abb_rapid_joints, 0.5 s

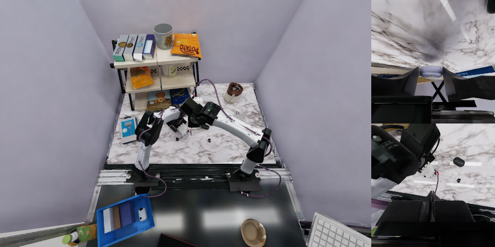R joints 57 100 104 -68 21 48, 242 8 242, 52 17 -84, 10 -99 -14, 0. L joints -35 120 84 -52 -15 99, 378 146 35, 19 20 -96, -73 69 0, 63. Camera -166 47 964, 49 0 -87, -1 -100 0
T_ROB_R: MoveAbsJ [57.1,99.5,104.3,-67.8,20.8,48.2], vmax, fine, tool0;
T_ROB_R: g_MoveTo 0.0;
T_ROB_L: MoveAbsJ [-34.6,119.8,84.1,-51.6,-15.2,99.0], vmax, fine, tool0;
T_ROB_L: g_MoveTo 62.8;

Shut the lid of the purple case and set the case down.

T_ROB_L: MoveAbsJ [-34.6,121.7,83.1,-50.3,-11.5,98.8], vmax, fine, tool0;
T_ROB_L: g_MoveTo 22.1;
